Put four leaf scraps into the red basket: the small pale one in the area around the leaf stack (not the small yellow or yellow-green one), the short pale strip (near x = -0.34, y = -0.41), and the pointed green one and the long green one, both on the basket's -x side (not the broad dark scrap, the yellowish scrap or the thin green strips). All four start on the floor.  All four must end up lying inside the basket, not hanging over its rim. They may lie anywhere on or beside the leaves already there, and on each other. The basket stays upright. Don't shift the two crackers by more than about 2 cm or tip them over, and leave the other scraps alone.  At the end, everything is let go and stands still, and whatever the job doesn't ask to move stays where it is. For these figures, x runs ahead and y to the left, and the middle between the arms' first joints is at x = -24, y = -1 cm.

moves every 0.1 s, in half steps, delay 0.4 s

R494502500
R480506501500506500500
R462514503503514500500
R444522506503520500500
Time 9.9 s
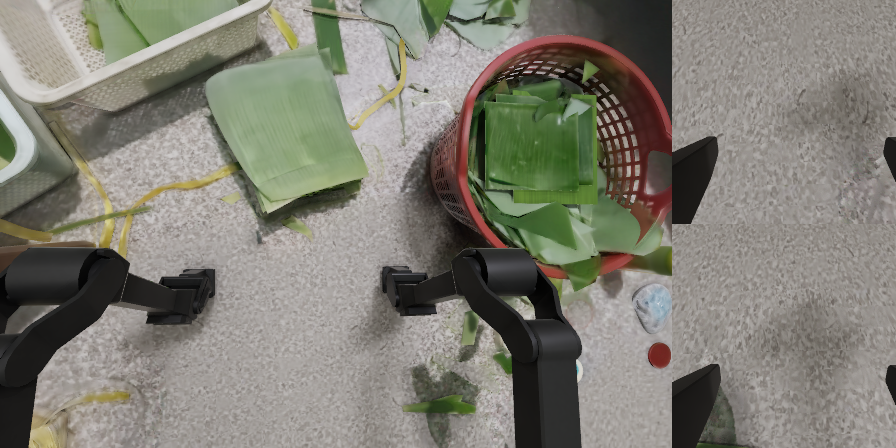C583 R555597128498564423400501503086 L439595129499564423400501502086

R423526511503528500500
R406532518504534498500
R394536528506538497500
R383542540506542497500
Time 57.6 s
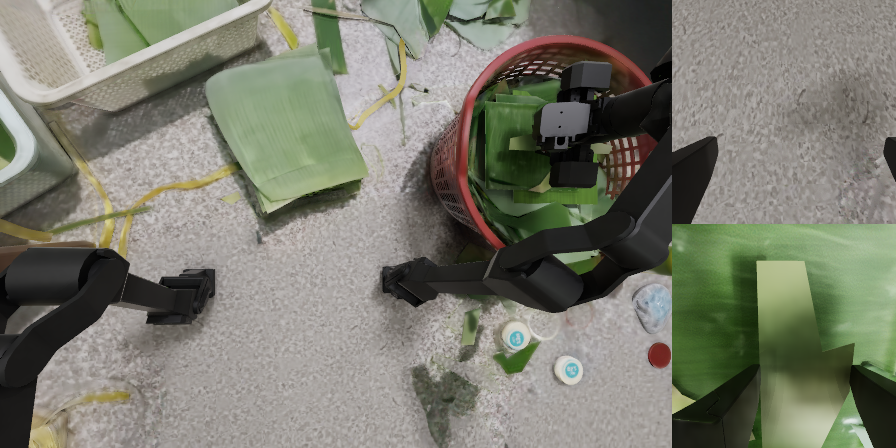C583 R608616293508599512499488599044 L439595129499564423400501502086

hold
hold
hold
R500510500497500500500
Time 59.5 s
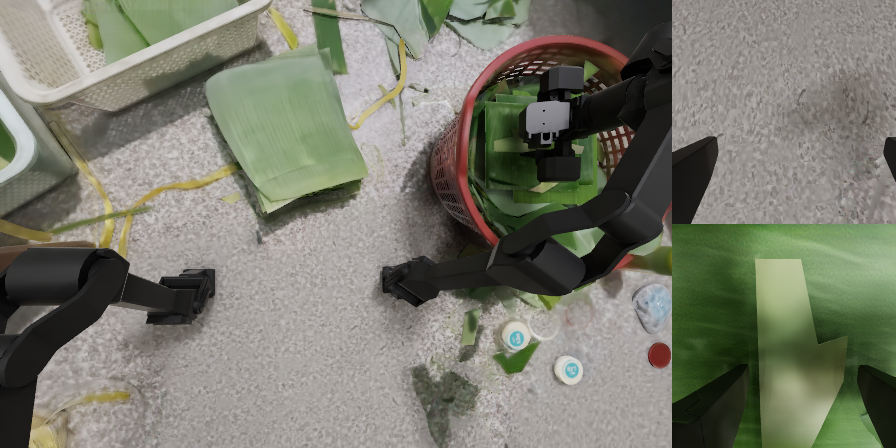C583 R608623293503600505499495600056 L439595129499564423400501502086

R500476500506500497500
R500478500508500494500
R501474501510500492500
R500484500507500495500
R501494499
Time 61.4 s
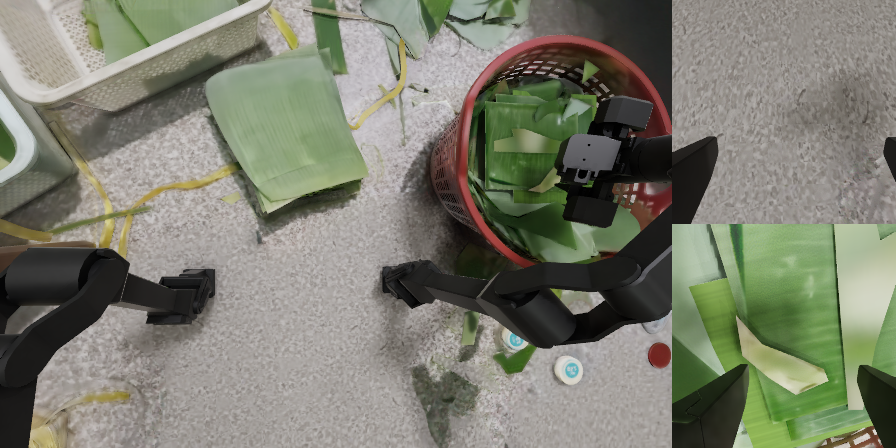C583 R617609273516598515523482596056 L439595129499564423400501502086

R458486368505556486500
R450492388504550487500
R447498409502544489500
R451502432501538490500
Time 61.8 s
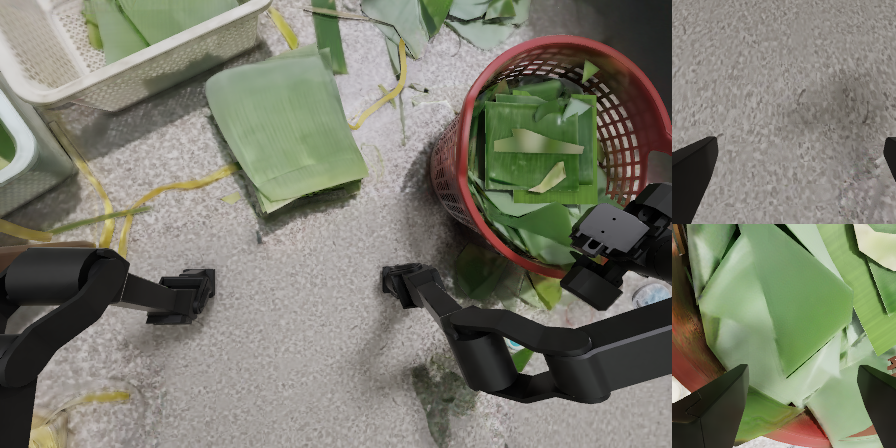C583 R618602241530595511556473578056 L439595129499564423400501502086

R462502452501528493500
R476502473501516496500
R491502489500508497500
hold
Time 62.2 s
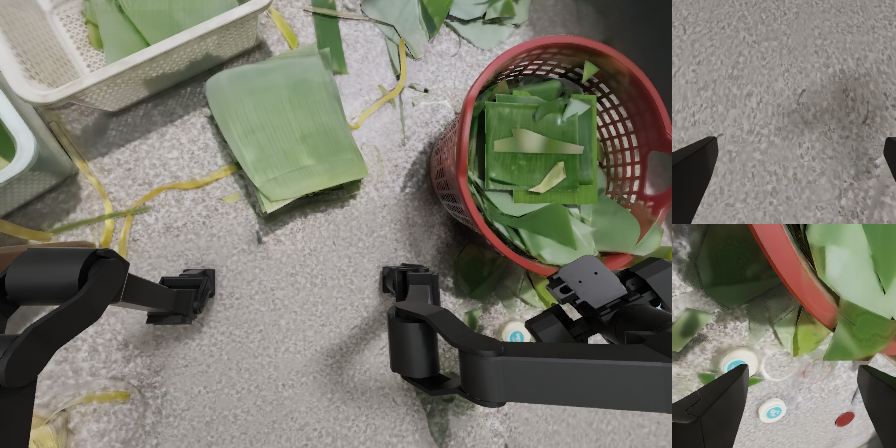C583 R608601220541591501576465555056 L439595129499564423400501502086

hold
hold
hold
R511512491502504504500
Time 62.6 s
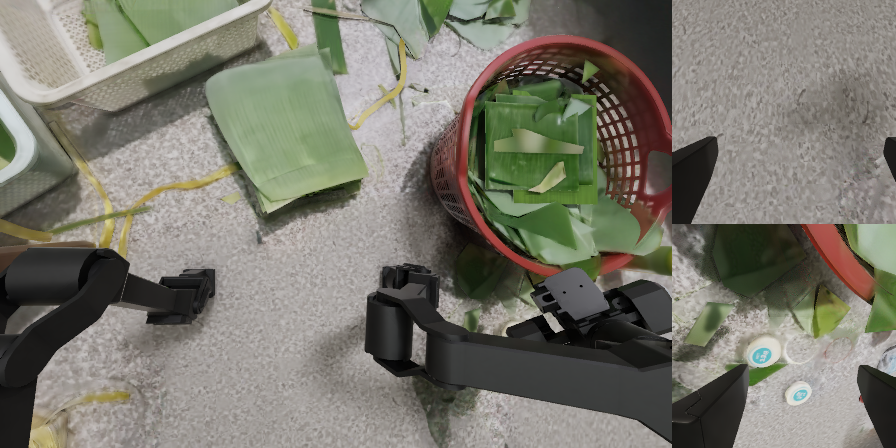C583 R604601215543590497580463546056 L439595129499564423400501502086

R538548470504518514500
R563602439506534527500
R565650410510546536500
R541686392515556540500
R501696391518558537500
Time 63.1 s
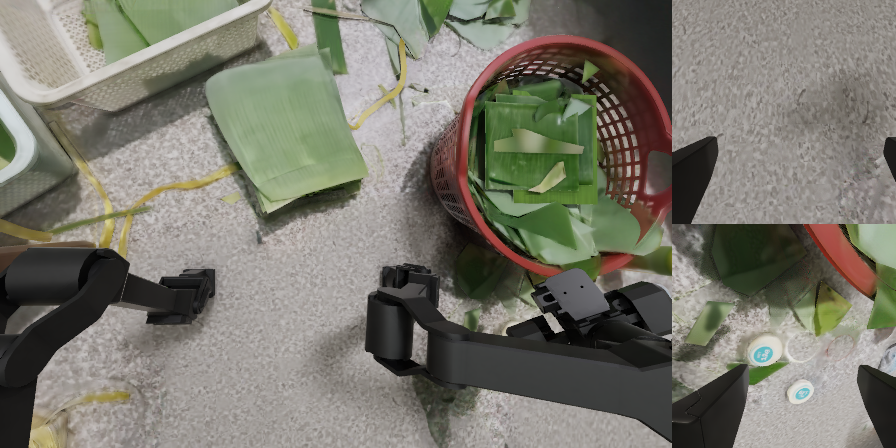C583 R606603212542591495583464542056 L439595129499564423400501502086

R466686410519554536500
R451650437517544529500
R462594468512528516500
R482538490505512507500
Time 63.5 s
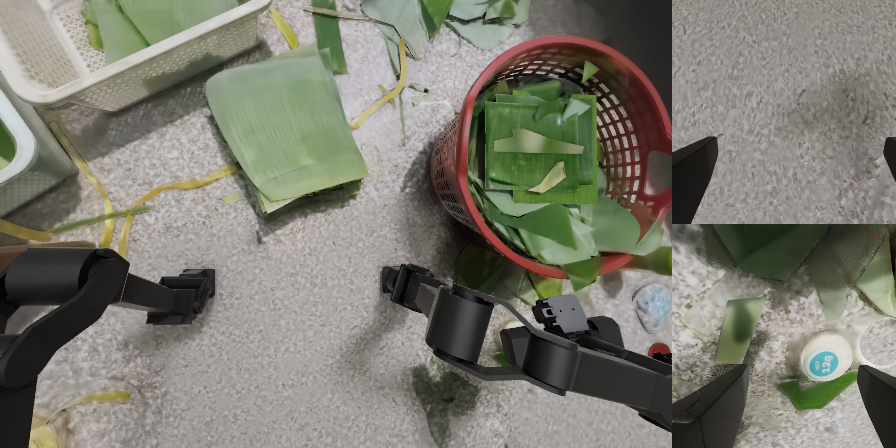C583 R615639193512599494599488506056 L439595129499564423400501502086

R499508499
hold
hold
hold
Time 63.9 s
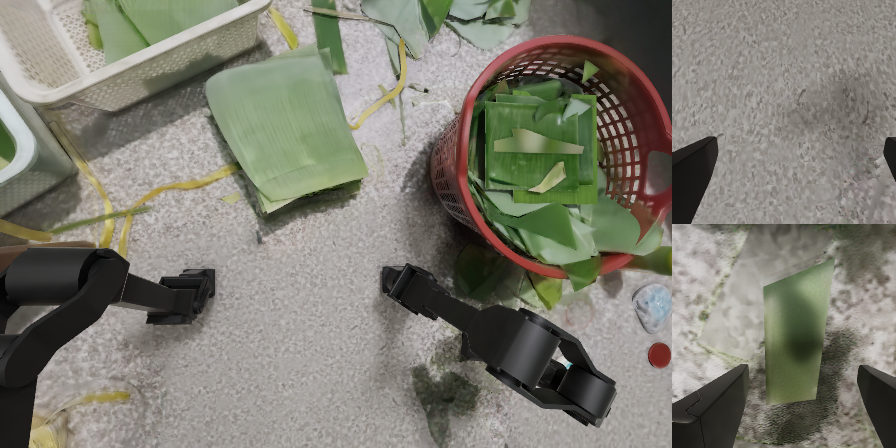C583 R608660184499600501599501484056 L439595129499564423400501502086

hold
R499512499
R497524500500504500500
R497530500
R499528501500504500500
R499522501
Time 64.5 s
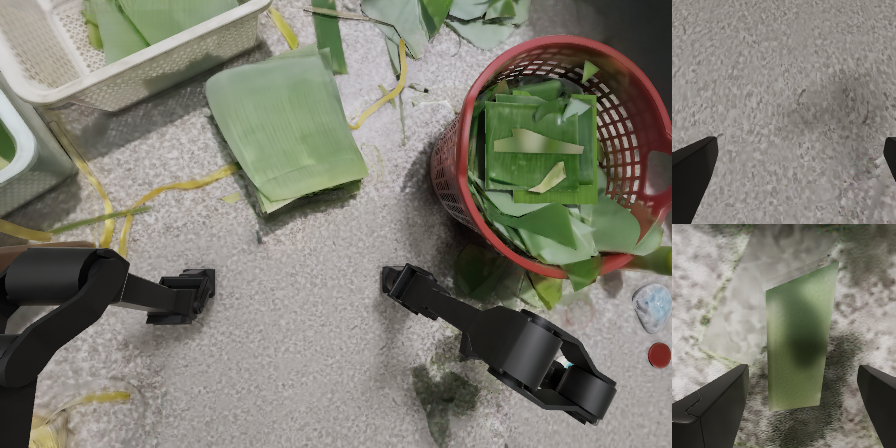C583 R608660185498600502599502484056 L439595129499564423400501502086

R499516501
R499512501
R500510500
R499510501
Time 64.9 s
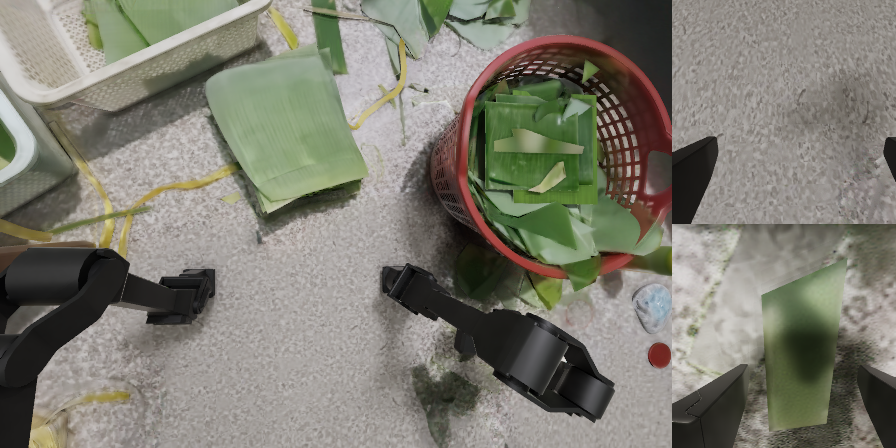C583 R608666185498600502598502481056 L439595129499564423400501502086

R499506501500502500495
R499504501500502500495
R499502501501502501494
R497502500501500501494
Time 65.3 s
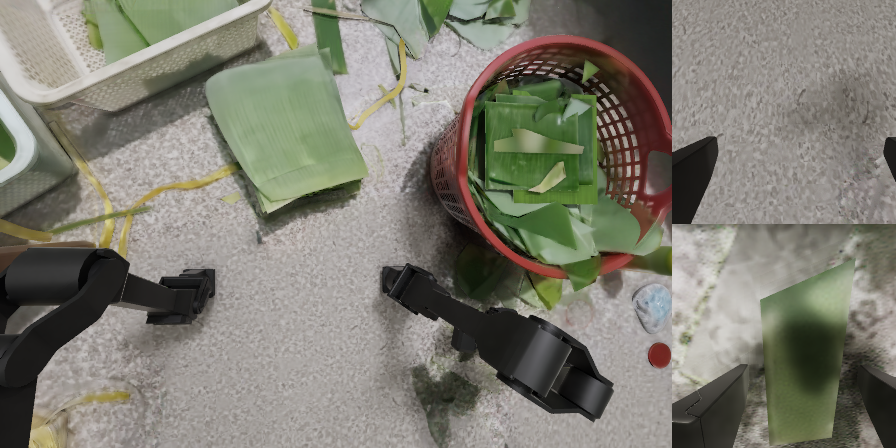C583 R608667185499600502598502481056 L439595129499564423400501502086

R497502500501500501494
R499502501500500500494
R497502500500500500494
R499502501501500501494
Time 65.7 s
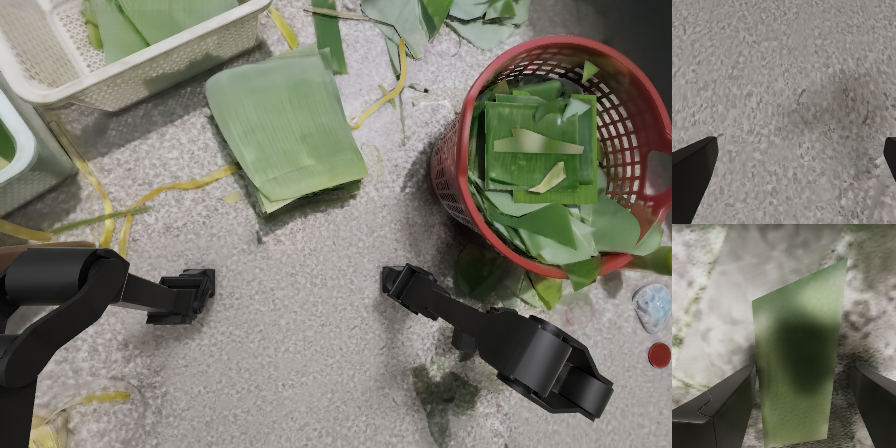C583 R608668185500600501598501480044 L439595129499564423400501502086

R497502503501500501494
R497502503501500501495
R496502502501500501495
R496490502501500501507
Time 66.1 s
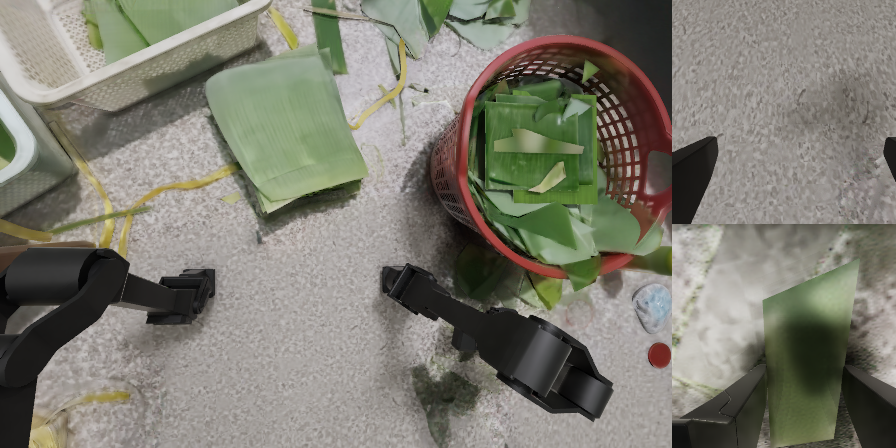C583 R609668184500600501598500480037 L439595129499564423400501502086

R497478500
R500470500
R501468499
R503468500
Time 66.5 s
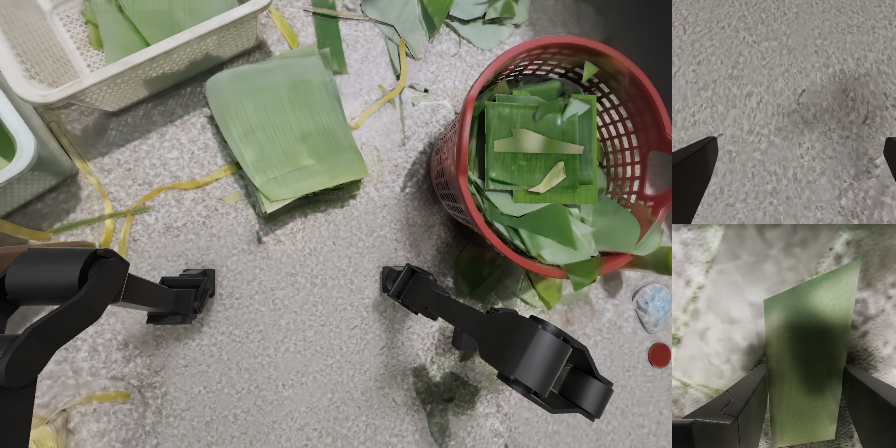C583 R608668185500600502598501480036 L439595129499564423400501502086

R503474500
R503484500
R501494499
hold
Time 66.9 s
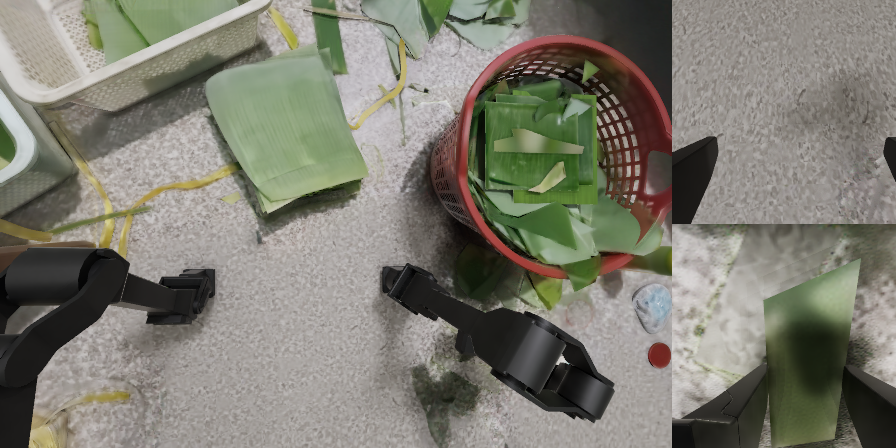C583 R607662185498600503598502480036 L439595129499564423400501502086

hold
R514482502496496496500
R542438513489488485500
R568378538484480470500
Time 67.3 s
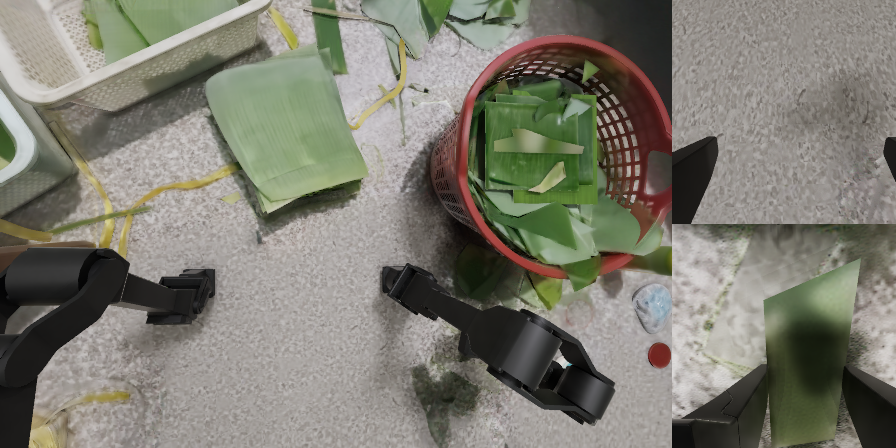C583 R607660185498600503598502480036 L439595129499564423400501502086

R573326566482474457500
R551294592483468450500
R516290608487466445500
R476310607495468449500
R455352586499476459500
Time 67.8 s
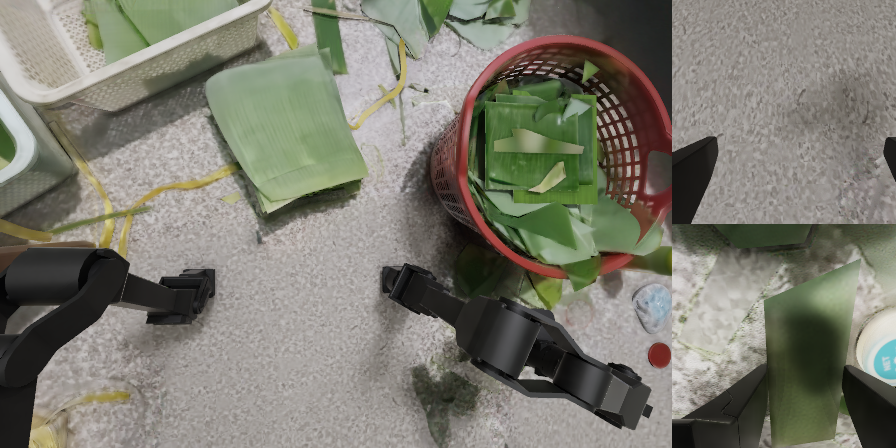C583 R618639191516598493598484493036 L439595129499564423400501502086

R462410552500484473500
R481466518501494490500
R496492504
hold
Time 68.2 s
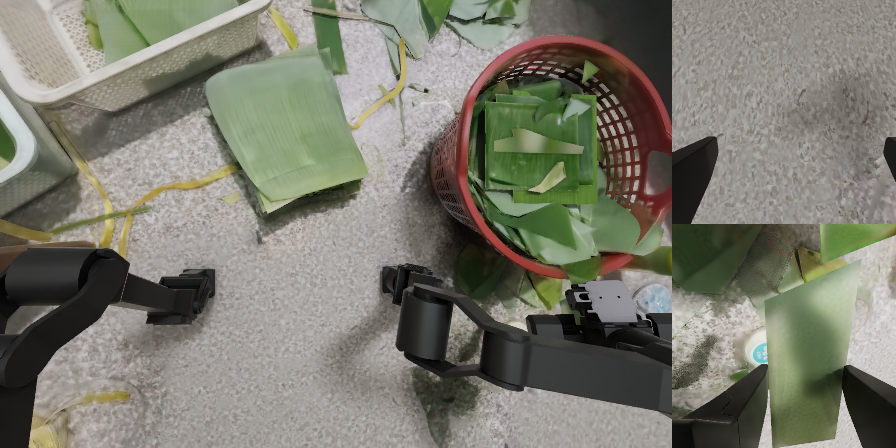C583 R617601212550587495586452515036 L439595129499564423400501502086

hold
hold
hold
R503500506499498501500
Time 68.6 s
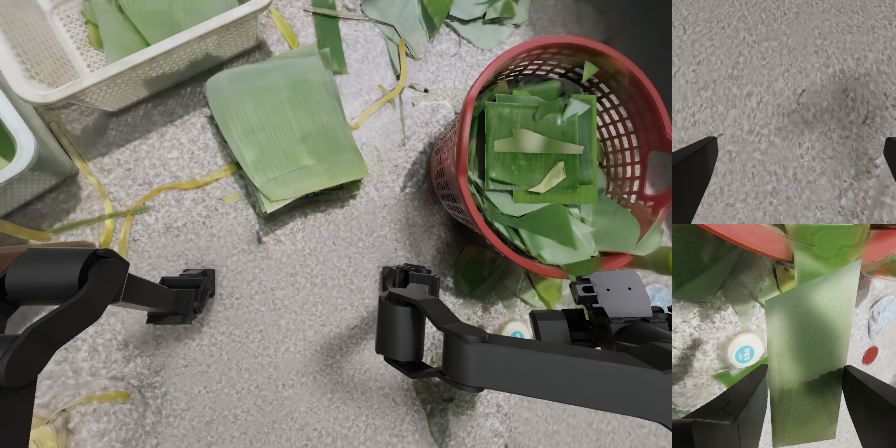C583 R615597214554584496584448517036 L439595129499564423400501502086

R510504522499488504500
R517510547499476510500
R521516570499468516500
R520522591498458520500
R516526608497452521500
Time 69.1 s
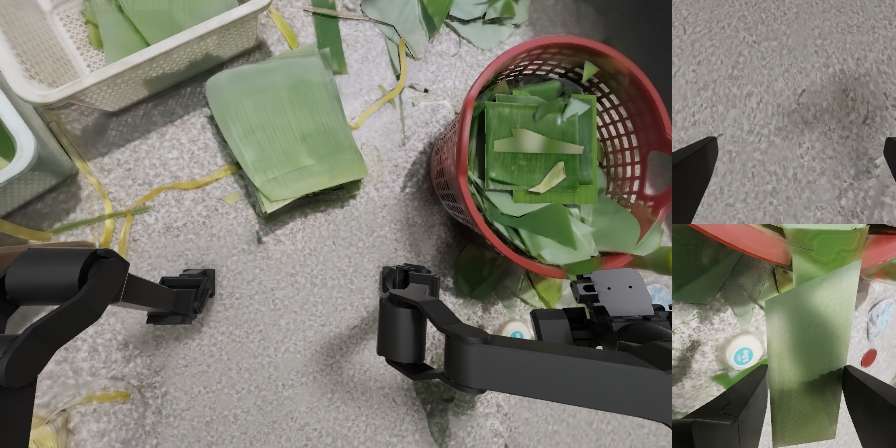C583 R615597216553585498584449520036 L439595129499564423400501502086

R506530621494448522500
R493532631491444522500
R479536634488444522500
R463538631486444522500
